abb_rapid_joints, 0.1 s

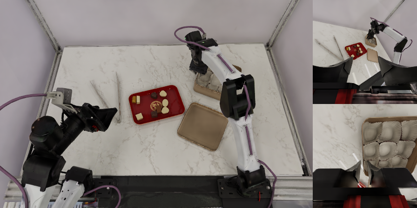R joints 18 139 128 -58 22 41, 516 -169 70, 43 -23 -87, -44 -90 2, 22. L joints -12 23 44 -28 17 -28, 187 195 312, 86 -49 -12, -38 -78 50, 87. Camera -169 7 955, 50 3 -86, 0 -100 -3
T_ROB_R: MoveAbsJ [18.5,139.0,127.8,-58.2,22.2,40.8], vmax, fine, tool0;
T_ROB_R: g_MoveTo 21.6;
T_ROB_L: MoveAbsJ [-12.3,22.9,44.2,-28.4,16.8,-27.8], vmax, fine, tool0;
T_ROB_L: g_MoveTo 87.0;

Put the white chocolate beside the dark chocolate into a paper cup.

T_ROB_R: MoveAbsJ [18.7,131.1,125.1,-56.3,20.2,38.9], vmax, fine, tool0;
T_ROB_R: g_MoveTo 24.5;
T_ROB_L: MoveAbsJ [-12.4,23.0,45.0,-29.9,17.8,-27.5], vmax, fine, tool0;
